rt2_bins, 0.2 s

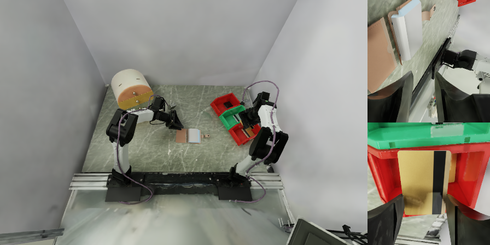R 307 -424 120, 30 0 -96, 38 -92 11, 53. L 312 -3 86, -3 -90 -44, 0 -44 90, 24. Camera -188 9 956, 52 -3 -85, -1 -100 3

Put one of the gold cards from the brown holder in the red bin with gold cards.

0 128 124 128 128 127 129 121 128 128 128 128 128 128 184
